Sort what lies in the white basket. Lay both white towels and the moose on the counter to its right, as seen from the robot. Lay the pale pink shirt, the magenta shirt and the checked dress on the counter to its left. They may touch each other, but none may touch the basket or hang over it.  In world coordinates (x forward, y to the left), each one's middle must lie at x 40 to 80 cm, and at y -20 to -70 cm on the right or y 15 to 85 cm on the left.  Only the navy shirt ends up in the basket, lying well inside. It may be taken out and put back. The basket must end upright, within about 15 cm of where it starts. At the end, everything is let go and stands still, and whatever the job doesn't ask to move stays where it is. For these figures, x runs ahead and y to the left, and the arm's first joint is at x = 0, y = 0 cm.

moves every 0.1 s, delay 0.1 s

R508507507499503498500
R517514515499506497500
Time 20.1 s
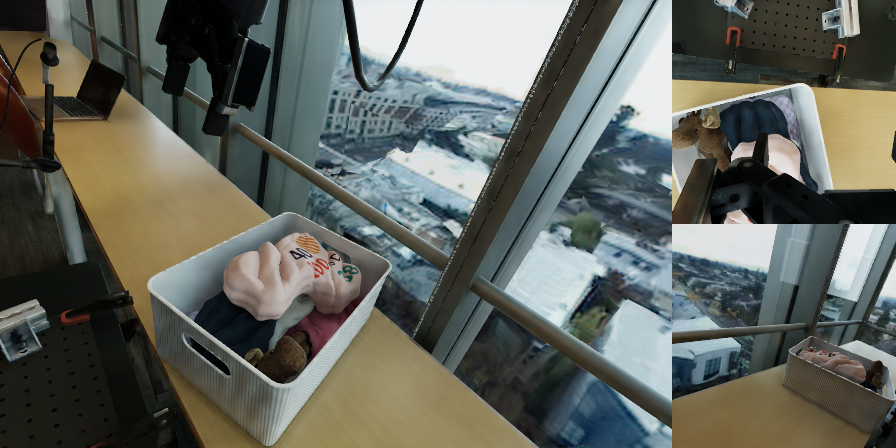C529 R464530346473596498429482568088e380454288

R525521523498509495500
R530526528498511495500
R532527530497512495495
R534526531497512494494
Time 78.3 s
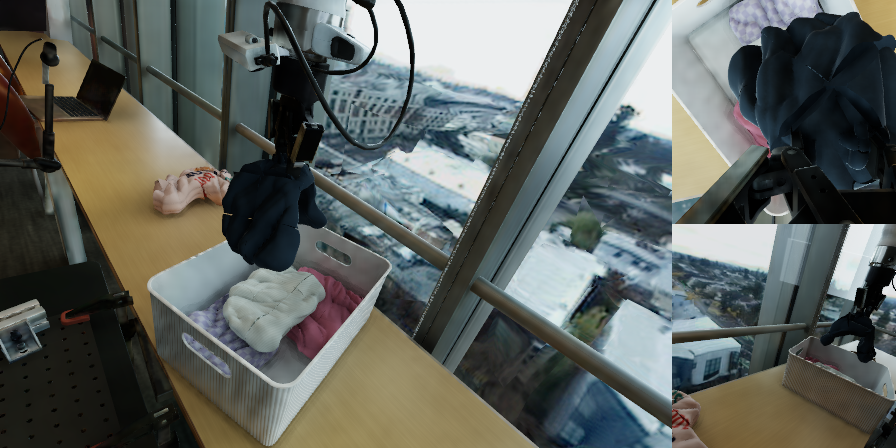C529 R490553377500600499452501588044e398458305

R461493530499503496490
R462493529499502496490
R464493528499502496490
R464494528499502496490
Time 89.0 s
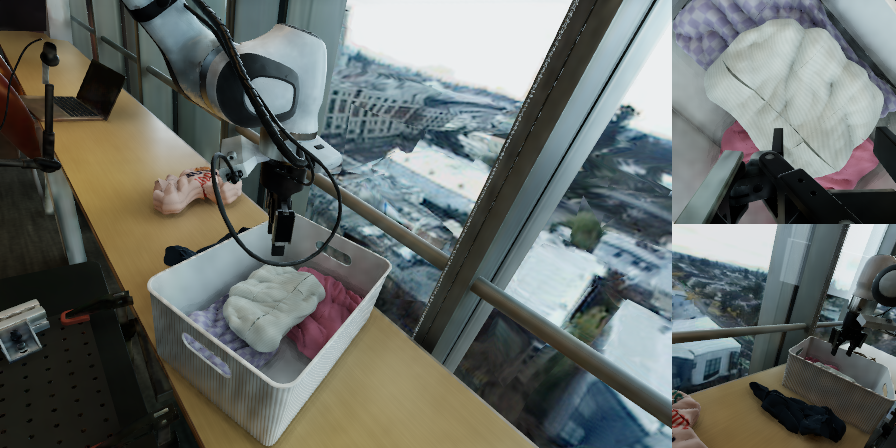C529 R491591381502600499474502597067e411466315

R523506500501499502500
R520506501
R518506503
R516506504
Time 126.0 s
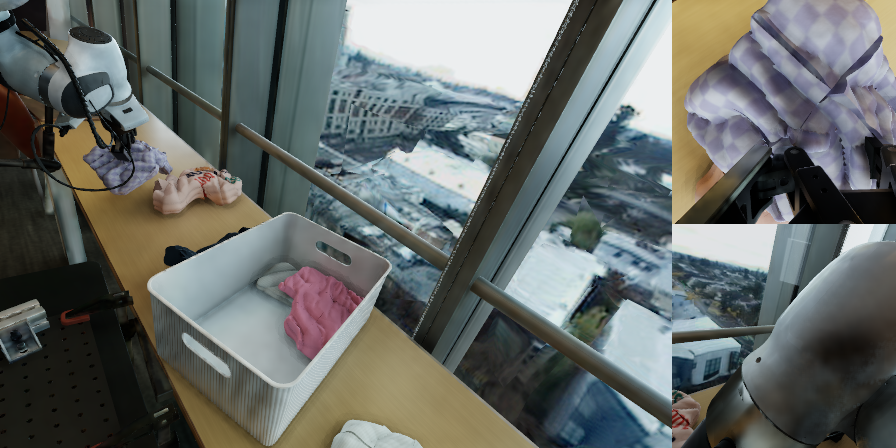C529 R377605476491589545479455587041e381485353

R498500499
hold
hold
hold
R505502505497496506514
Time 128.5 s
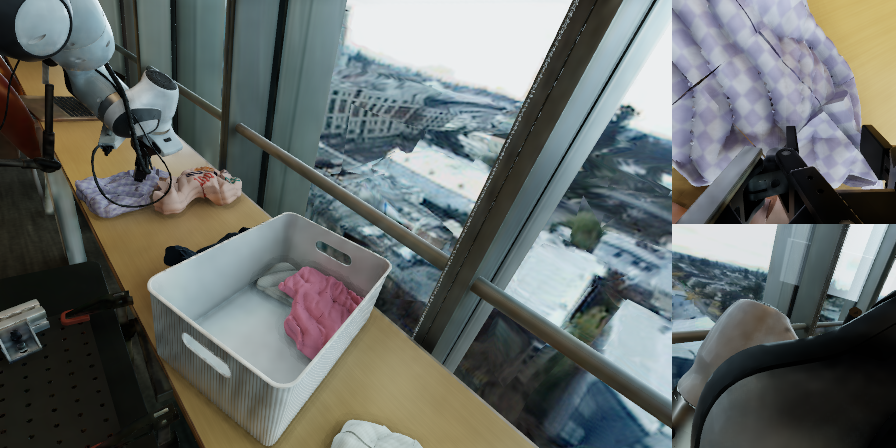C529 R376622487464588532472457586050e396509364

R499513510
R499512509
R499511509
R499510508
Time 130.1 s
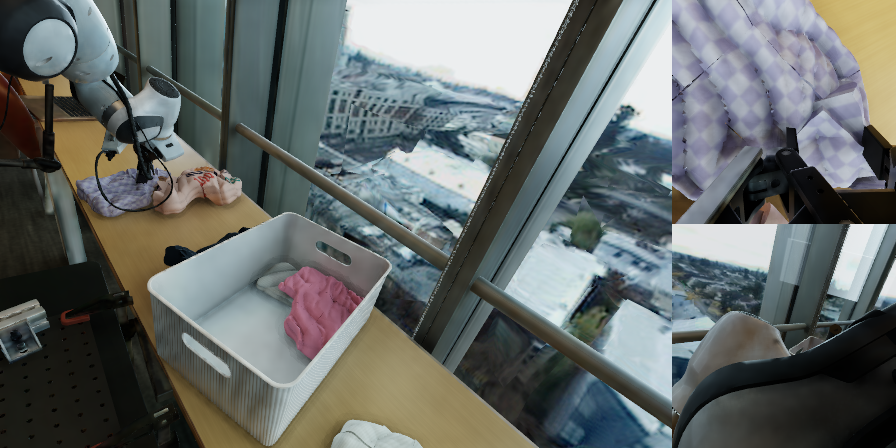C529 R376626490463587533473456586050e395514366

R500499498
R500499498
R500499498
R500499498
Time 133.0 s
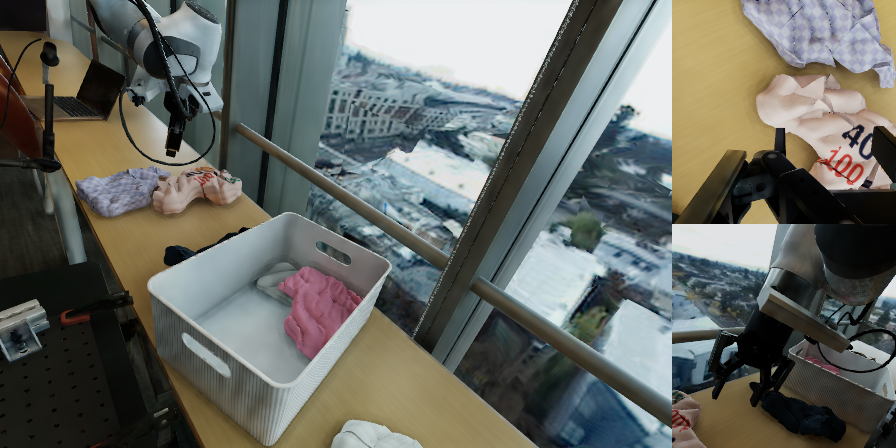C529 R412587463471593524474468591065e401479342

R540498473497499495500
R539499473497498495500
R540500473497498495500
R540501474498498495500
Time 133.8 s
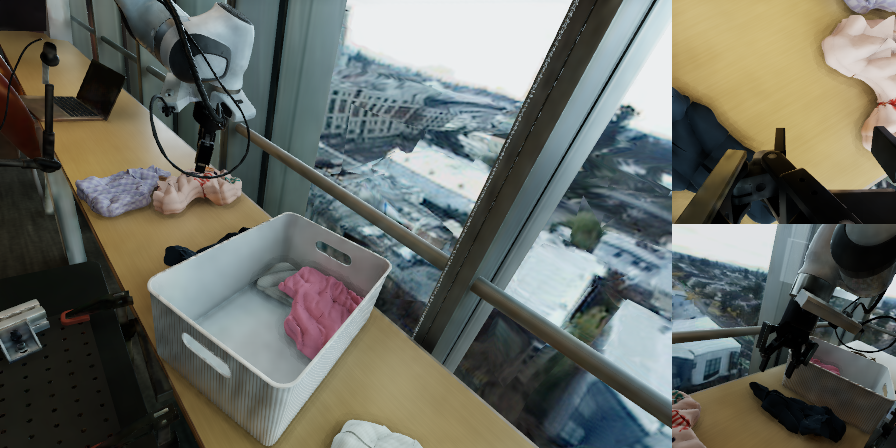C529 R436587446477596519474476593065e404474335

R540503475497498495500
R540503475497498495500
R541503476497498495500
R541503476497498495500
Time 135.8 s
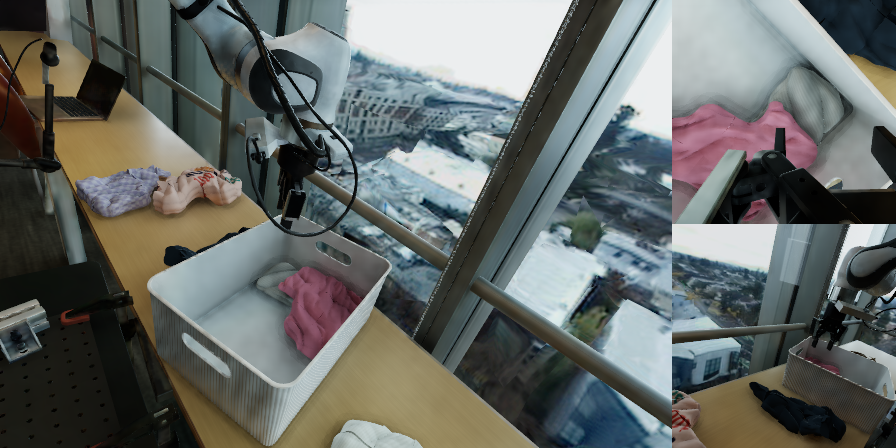C529 R493589400493600506477492597065e416473325

R552511484496497496500
R552511484496497496500
R550510486496497496500
R546510489496497496500
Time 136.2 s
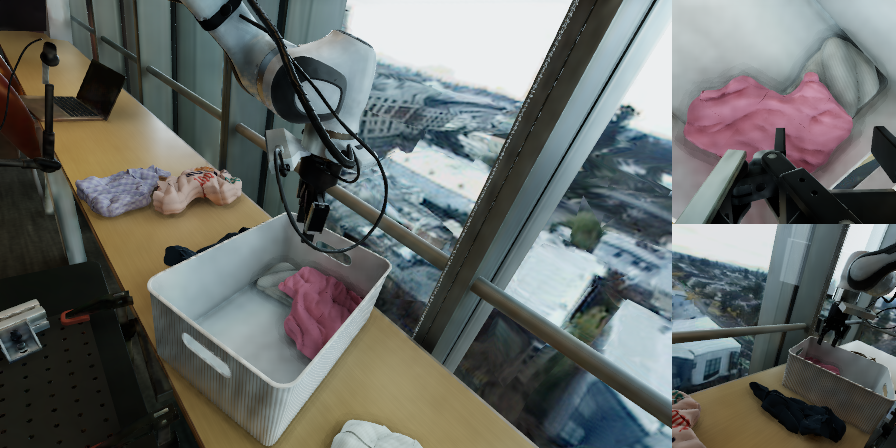C529 R505589392495600504477495597065e419475324

R541510493497497496500
R531510500497497497500
R527509501497497497500
R525509502497497497500
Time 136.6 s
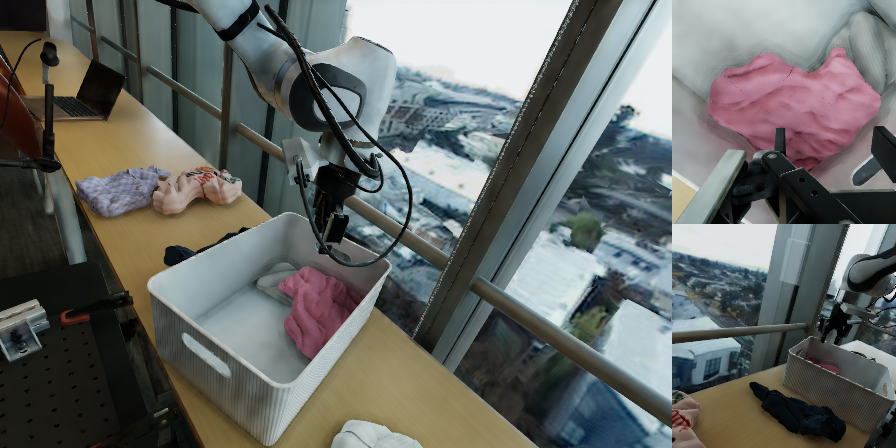C529 R513590386497600502478497597065e422477324

R525508502497497497500
R525509502498497498500
R524509502498496498500
R523509502498496498500
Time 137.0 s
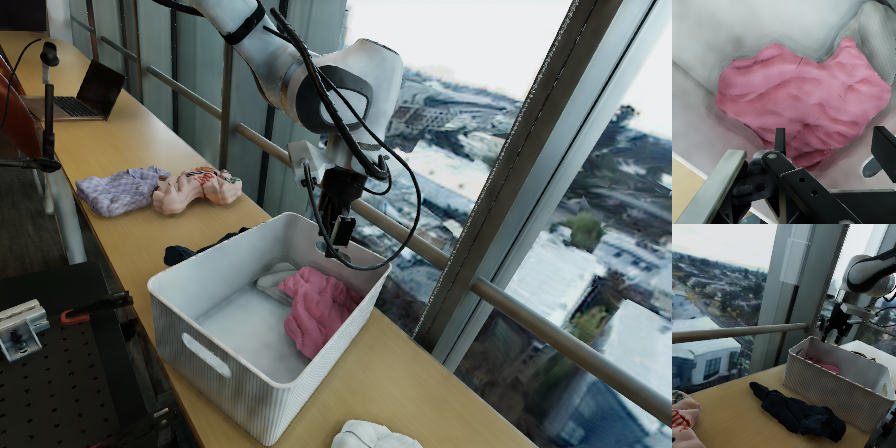C529 R516590385498600501478498598065e423478324

R522509502498497498500
R522509503497497498500
R520508505498497498500
R518508506498496498500
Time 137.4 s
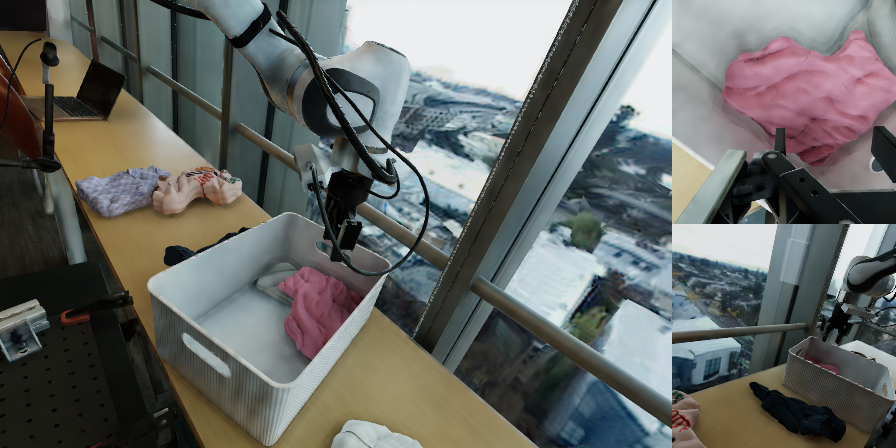C529 R518590383498600501478499598065e424479324

R516509507498496498500
R514509508498497498500
R514509508498497498500
R514508508498497498500
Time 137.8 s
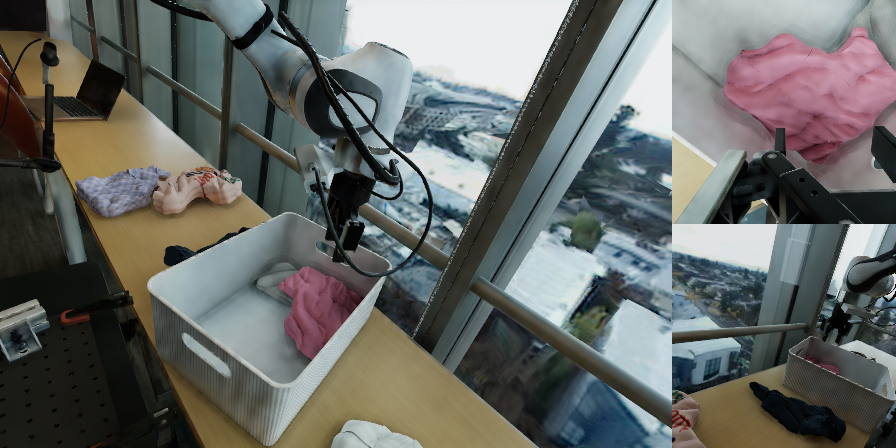C529 R519590382498600501478499597065e425480324

R513507508499497498500
R510504509
R507499508
R505496505
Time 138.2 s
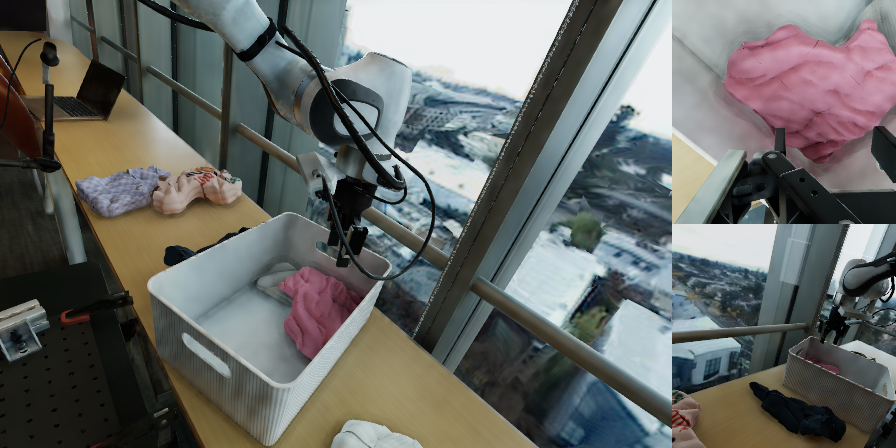C529 R521593383500600498475502597065e427482326

R502495502
R500496500
R498498499
R497499499
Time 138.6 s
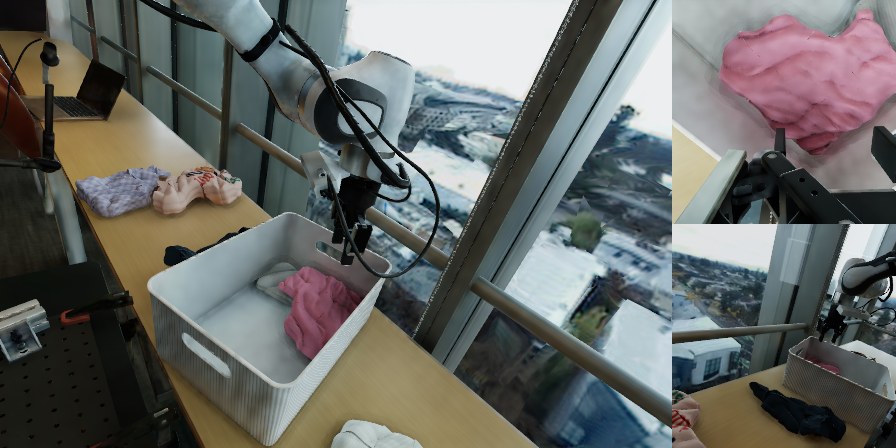C529 R523592385501600499475501597065e428483326

R497499499
R497499499
R497499498
R497499498
R497499498
R497499498
R497499499
R497499499
R497499499
R498499499
R498499499
hold
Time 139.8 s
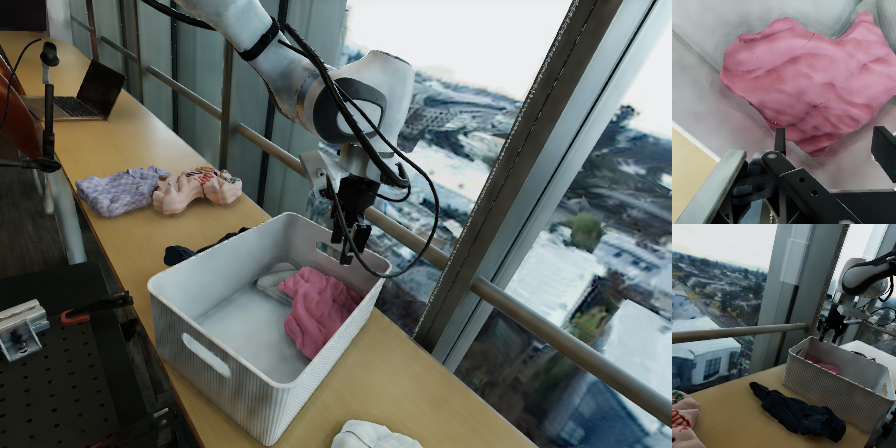C529 R522592384500600499475501597065e427483326

hold
hold
hold
hold
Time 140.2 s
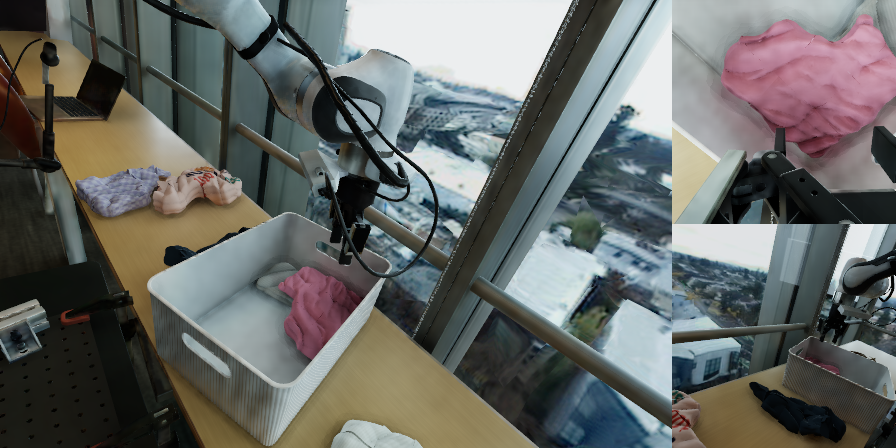C529 R522592384500600499475501597065e427482325

R498512501
R495524501
R493535501
R492543501
R493547502
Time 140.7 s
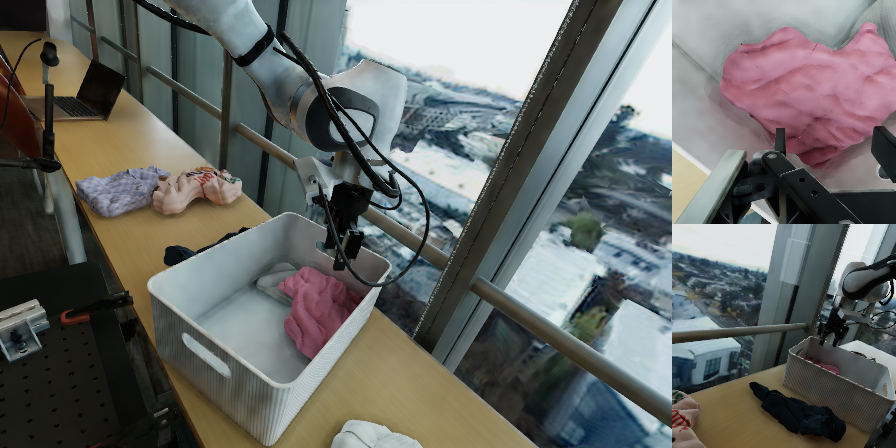C529 R519597383499600499475501597065e427483326

R494549503
R496549503
R498547504501501500500
R501535504
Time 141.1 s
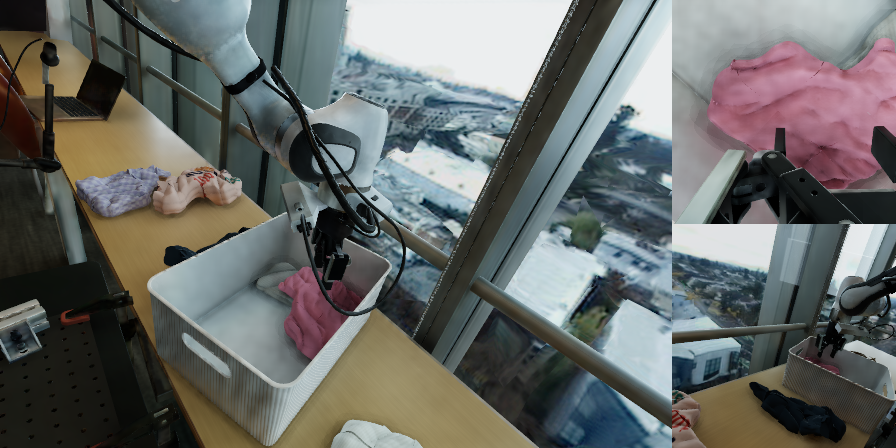C529 R516610382499600498474501596065e429485327

R504532505
R505528506
R506527507502502499500
R506525507502502499500
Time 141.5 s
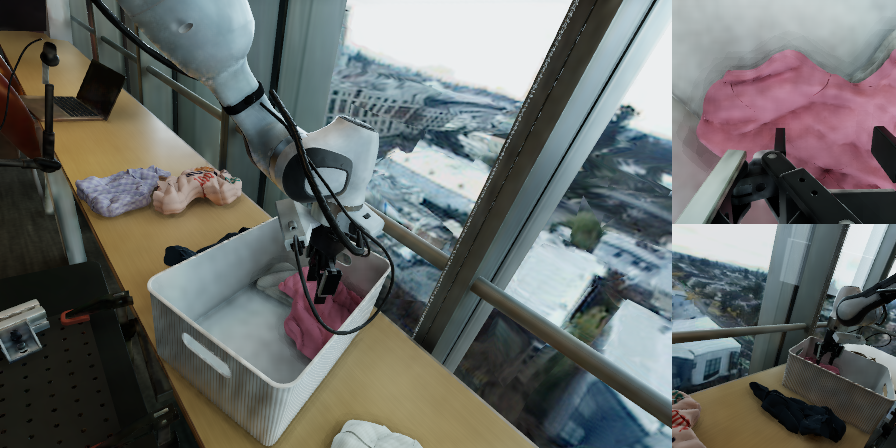C529 R515618382499600498473502596065e431489329

R506523507502502499500
R507520507502502499500
R507518507502502499500
R507517507502502500500
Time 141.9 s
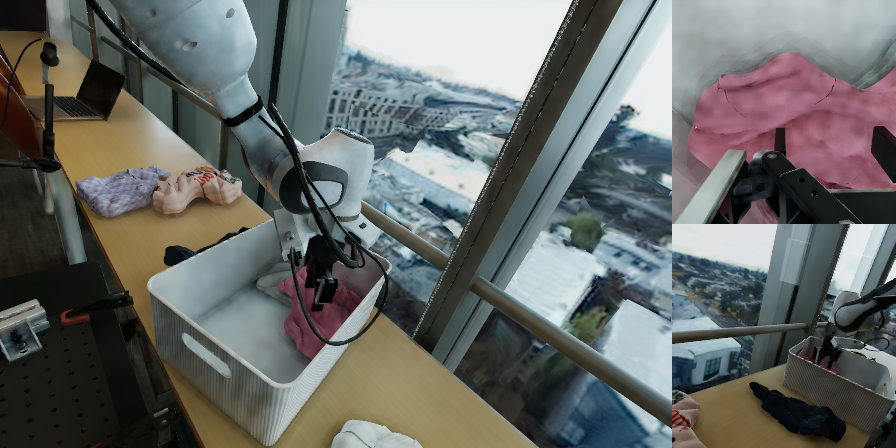C529 R514622382499600498473502596065e432491330

R507517507502502500500
R508518508502502500500
R509516508502502499500
R509513508502502499500
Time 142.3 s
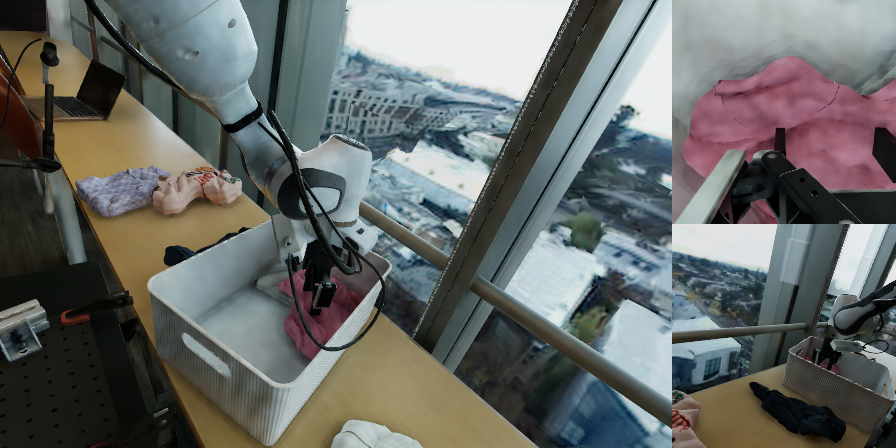C529 R514625382499600498473502596065e432492331

R509511509502502499500
R509509509502502499460
R509508509502502499460
R509508508502502499460
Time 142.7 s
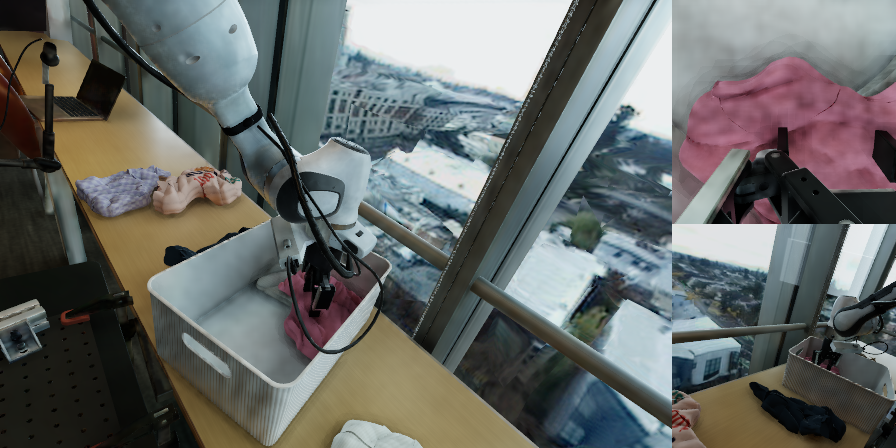C529 R514626382499600498474502596057e433493331

R508508507502502500460
R507506505501501500460
R505505503500501500460
R504504501500500500461
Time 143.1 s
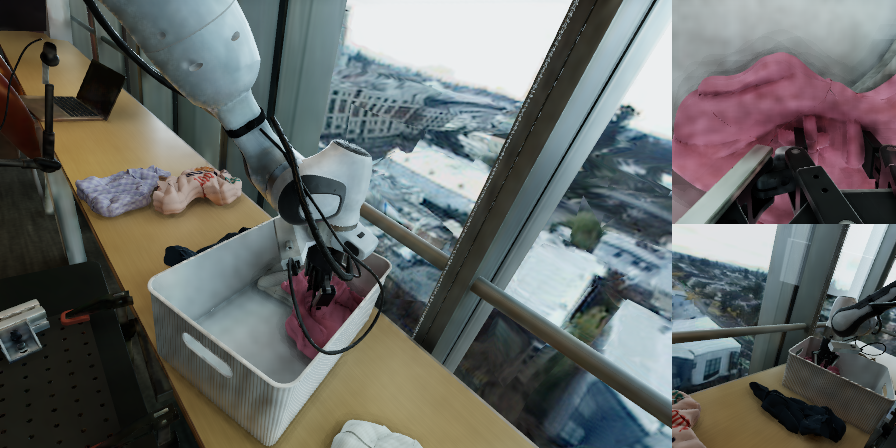C529 R515627384499600500475500597040e433494331

R503504500500500500461
R502504499
R502504499
R501504499
R501504499
R502504499
R502504499
R501504499
R502503499
R501504499
R501503499
R501503499
R501503499
R501482499
R501460499
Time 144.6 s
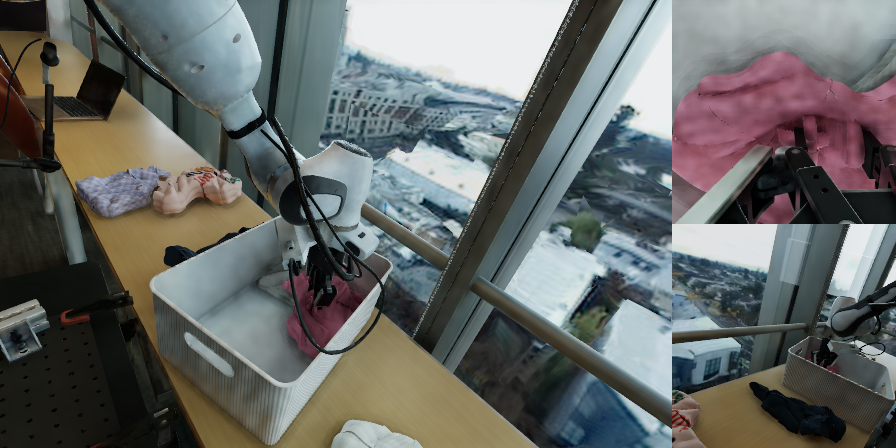C529 R516627384500600500475500597040e433494331

R500437499
R497418497
R494430495
R489427491
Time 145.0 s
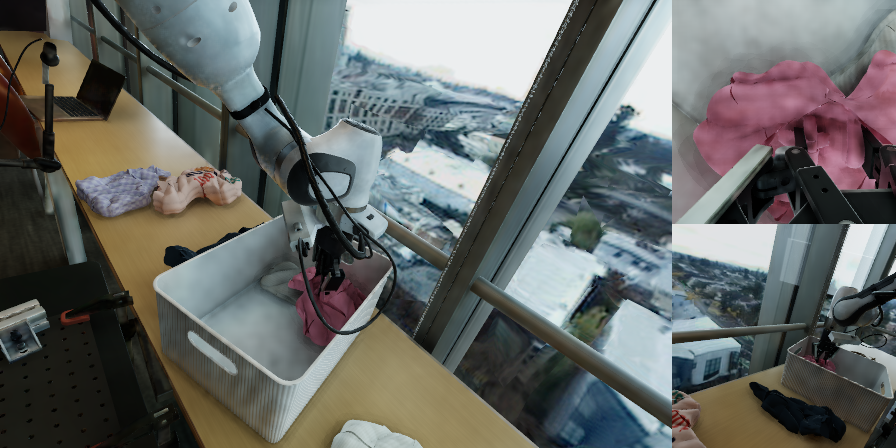C529 R518615386501600501475499597040e431490330

R485428488
R480423485497500501490
R477416484497500501490
R475413482497500501490
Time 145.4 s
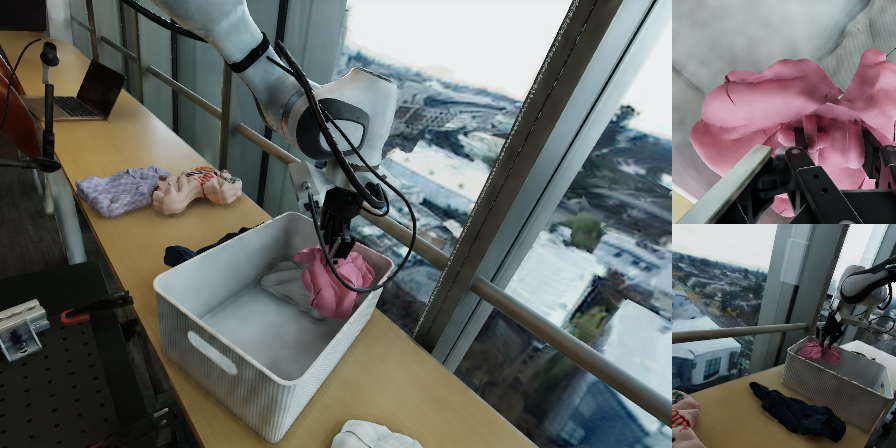C529 R518596387500600502475498597040e426482326

R477435482496501501490
R476437480496501500490
R480459481496501500490
R483475482496501500490
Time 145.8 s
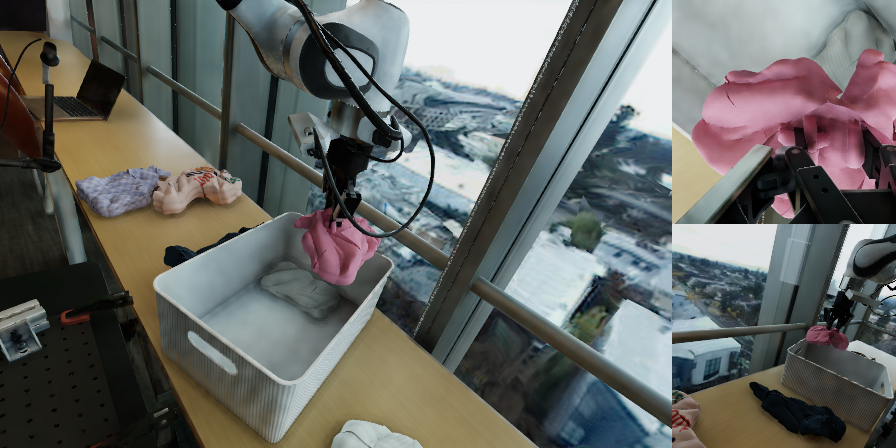C529 R515576387500600503474497596040e420474322

R485487483496502500490
R487494483495502500490
R487495483495502500490
R488493484496502500490
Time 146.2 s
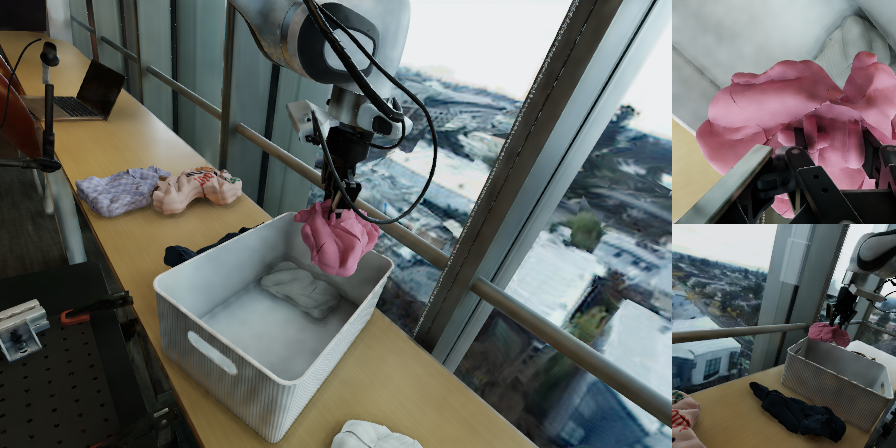C529 R514573386499600503474497596040e418472320

R489492487497501500490
R491492491
R494495494
R497498498
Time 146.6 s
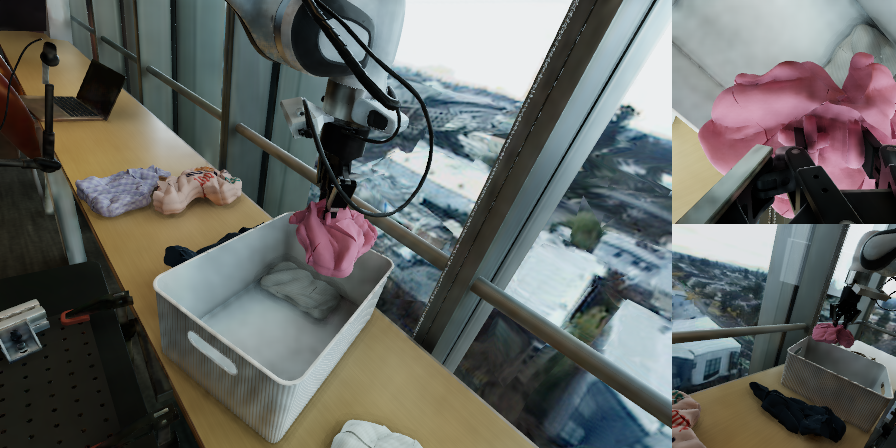C529 R511571383499600500475500597040e416471319

hold
R502503501
R503503502
R504502502
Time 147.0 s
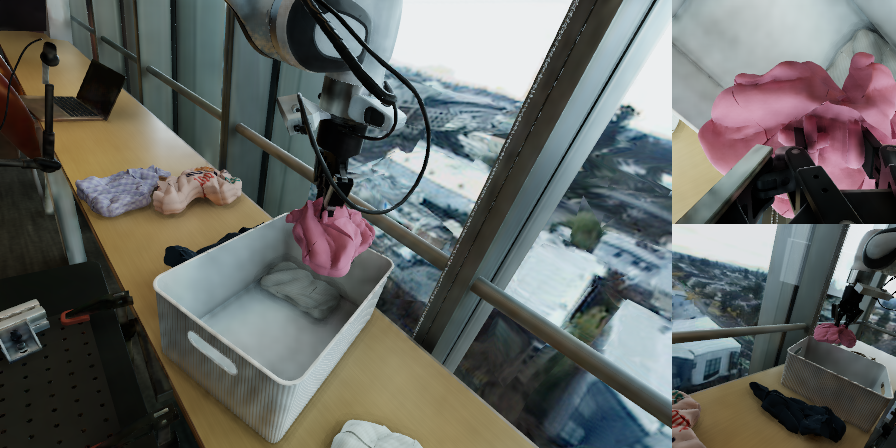C529 R510571382499600499475501597040e415470318

R504502503
R504502503
R504502503
R504502503
R504502503
R504501503
R504500503
R504499503
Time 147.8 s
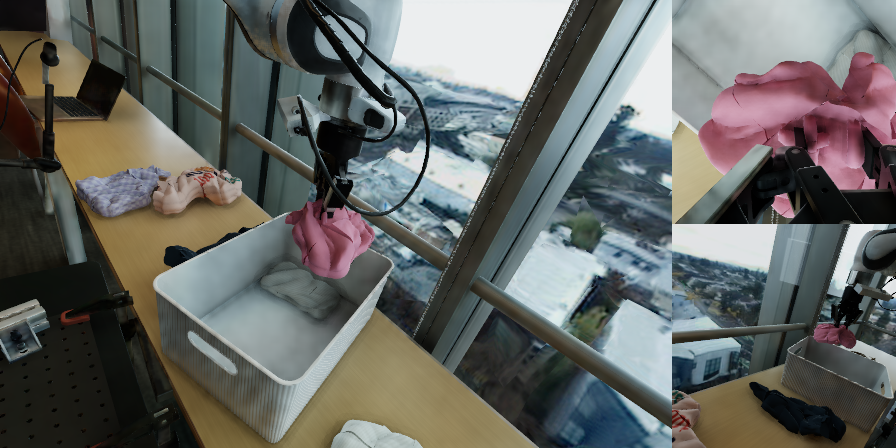C529 R510572382499600499475501597040e415470319

R503499502
hold
hold
hold
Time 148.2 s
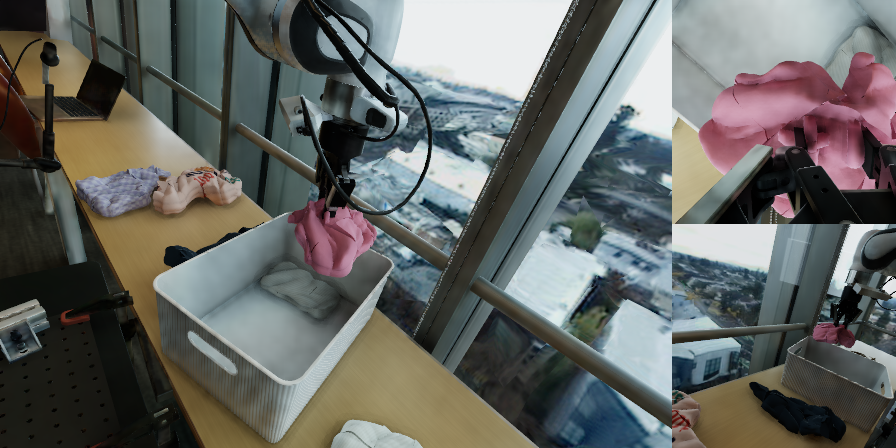C529 R511571383500600499475501597040e416470319

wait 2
R488499506
R476498513
R464496520
R454495523
R448493522
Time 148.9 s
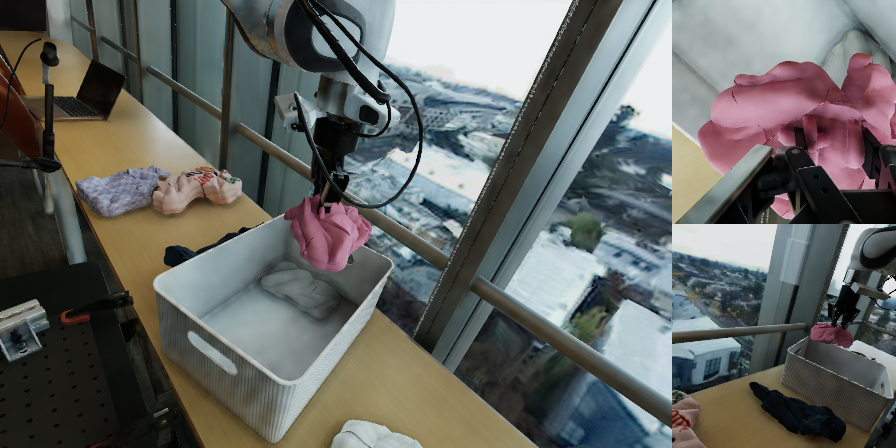C529 R507571387499600499474500597040e414470320

R446492519
R446491516
R447492514501500500490
R447493514
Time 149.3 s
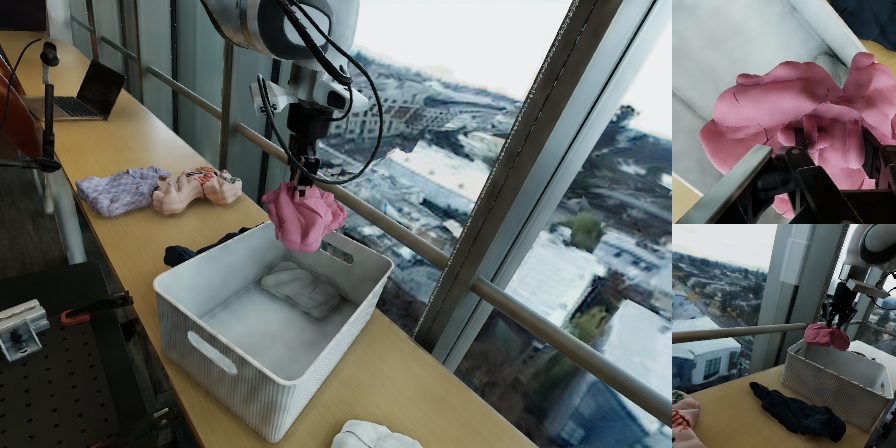C529 R495570397499600499474500596040e410468321

R447494513
R447496514
R447496514
R448498514500500499490
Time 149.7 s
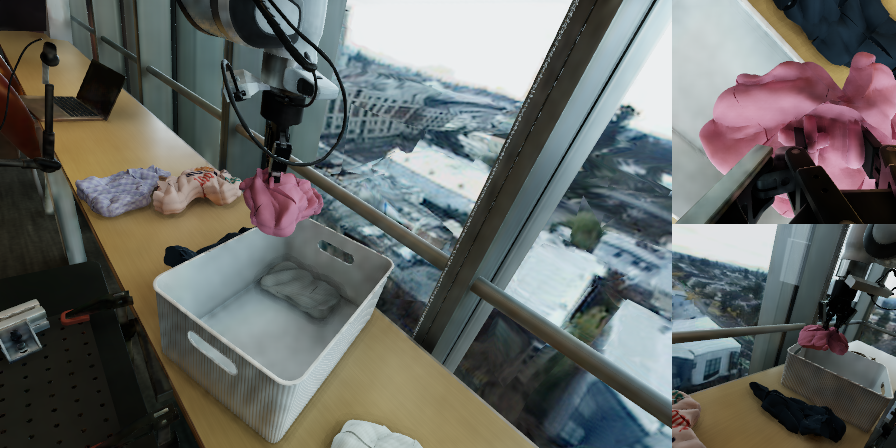C529 R482569404498600500473499596040e405466320

R449498514
R449500513
R450501513500500499490
R450504512
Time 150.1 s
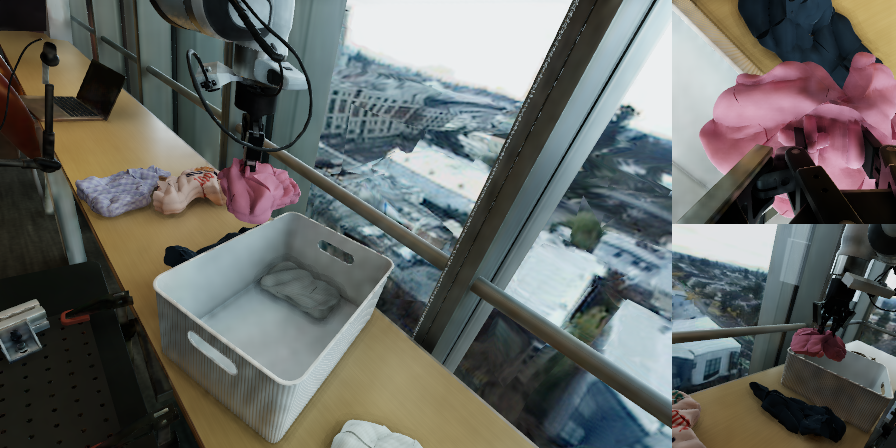C529 R469570412498600500472499596040e401465321

R451507512
R453511511500500499490
R454514511
R456519510
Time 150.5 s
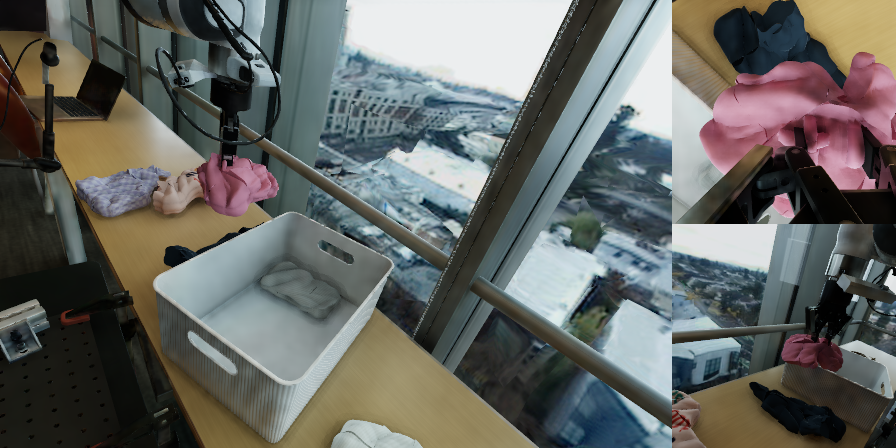C529 R456573419498600500471499596040e399464323

R458523510
R460528511500500499490
R462531511
R464534511
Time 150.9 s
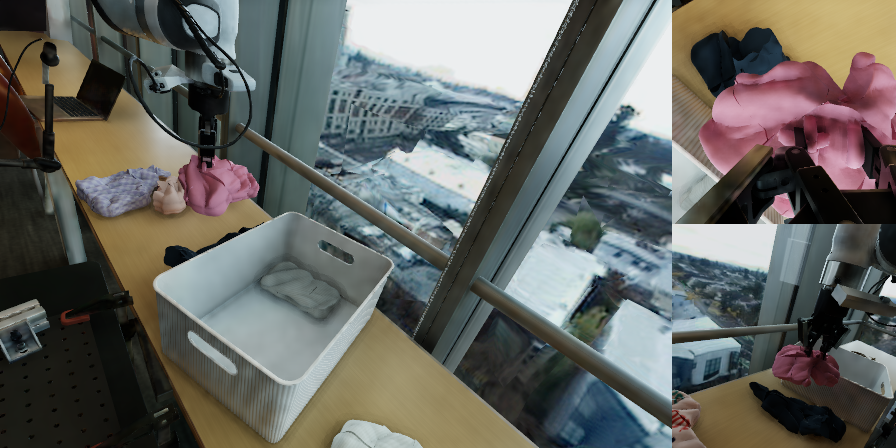C529 R444579424499600501470499596040e397465325

R465535511
R466536510
R467537510
R467538510
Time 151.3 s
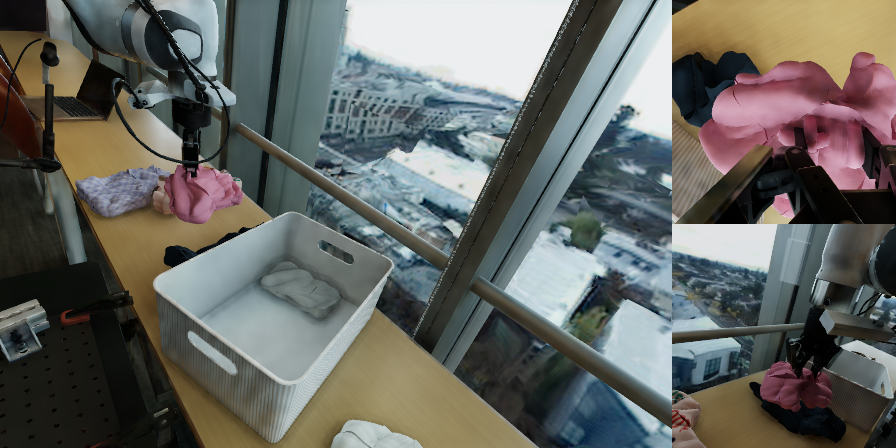C529 R435589429499600501470499595040e396468330

R468538510
R469539510
R469539509
R471540509499500499490
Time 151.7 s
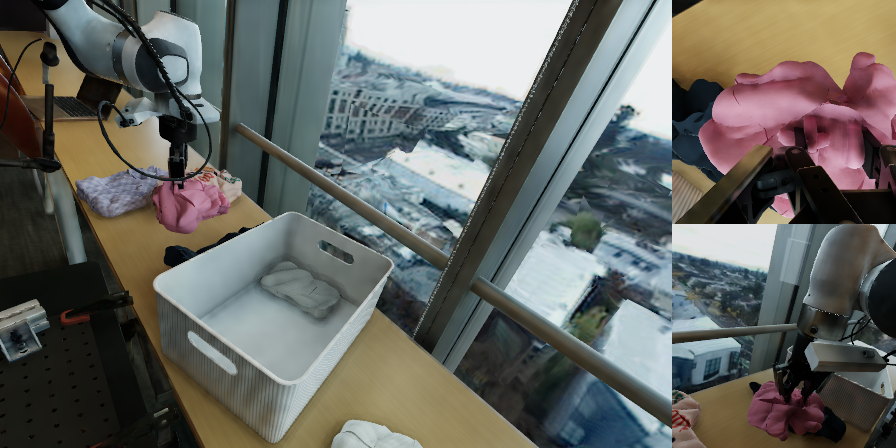C529 R426600433499600501470499595040e396472336

R472540510
R480528507
R485527507
R489524507
